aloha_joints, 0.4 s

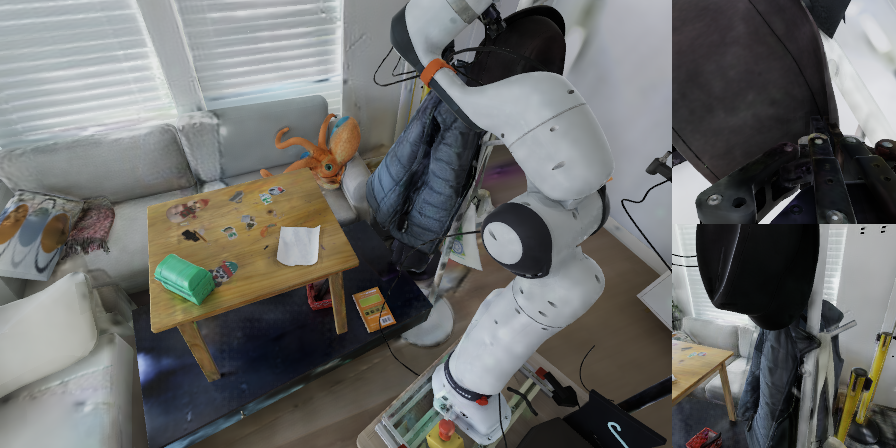R joints 15 -6 -24 -68 -62 79 93, 401 -331 1130, -8 -84 -54, 85 -33 40, 5. Camera -38 477 1400, 53 -41 -74, -62 -79 0
[0.268, -0.108, -0.421, -1.186, -1.082, 1.375, 1.631, 0.05]

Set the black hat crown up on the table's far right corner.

[0.274, -0.128, -0.398, -1.186, -1.127, 1.343, 1.620, 0.00]
